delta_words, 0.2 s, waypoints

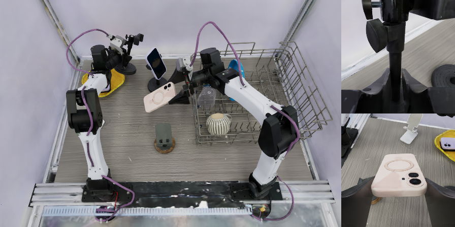R -12 704 499, -96 21 -16, -18 -6 98, 76. L -220 806 791, 52 21 82, 83 7 -55, 15. Camera 968, -1 87 50, 100 1 0

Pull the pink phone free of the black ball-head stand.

R left 15 down 8 away 14 tipaway 6 ccw 3 close 41 L right 37 down 8 away 44 tipaway 6 ccw 1 tipright 8 close 15
